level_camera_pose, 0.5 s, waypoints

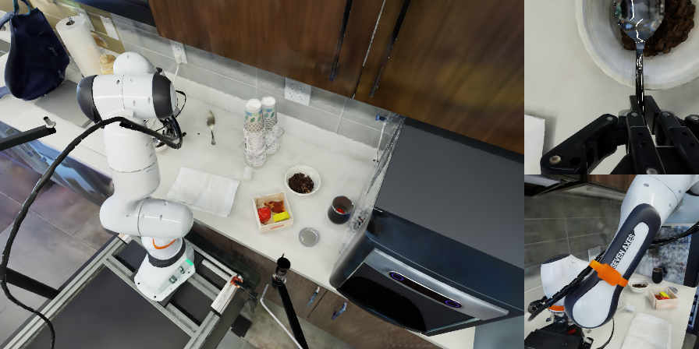R -402 1026 919, -2 100 -3, 4 3 100, 12. Camera 1106, 0 82 57, 100 0 0
R400757480498600497504503600012

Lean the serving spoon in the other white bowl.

R399758481500600500506500600030
